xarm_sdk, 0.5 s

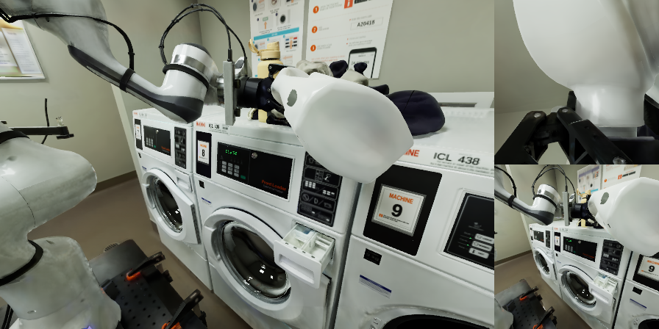R 510 -239 113, 29 -95 -9, 4 11 -99, 57. Camera 48 -458 161, 68 62 -39, 66 -75 -5
arm.set_servo_cartesian([509.5, -239.3, 113.1, -95.4, 4.0, -163.3])
arm.set_gripper_position(594)

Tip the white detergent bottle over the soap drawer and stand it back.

arm.set_servo_cartesian([507.7, -256.2, 127.4, -90.7, 1.5, -164.9])
arm.set_gripper_position(174)
